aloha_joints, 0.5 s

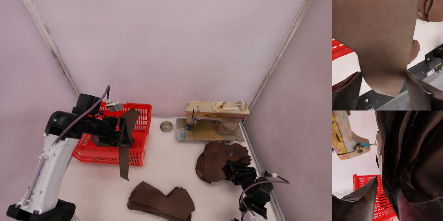R joints -34 47 9 21 -32 76, 281 -354 132, 96 -1 -26, -26 -7 -96, 25. L joints -18 96 128 -85 22 -10, 295 141 349, 41 -52 -75, -34 -85 41, 61. Camera -68 -22 878, 71 -2 -71, -3 -100 0
[-0.312, 1.682, 2.232, -1.490, 0.385, -0.178, 0.71, -0.597, 0.823, 0.163, 0.358, -0.559, 1.333, 0.29]

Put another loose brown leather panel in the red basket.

[-0.012, 1.847, 2.421, -1.381, 0.520, -0.672, 0.54, -0.581, 0.833, 0.178, 0.376, -0.519, 1.356, 0.00]
